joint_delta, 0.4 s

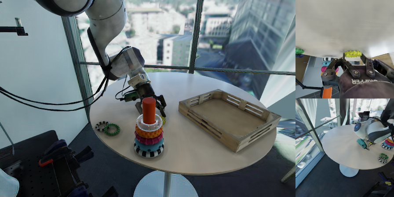R joints -12 46 30 -103 -68 98 152, 573 -38 13, -9 -76 -64, 99 -12 -1, 65. Camera 202 -436 416, 54 69 -49, 78 -62 0

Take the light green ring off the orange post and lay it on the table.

R500495502498503498498523
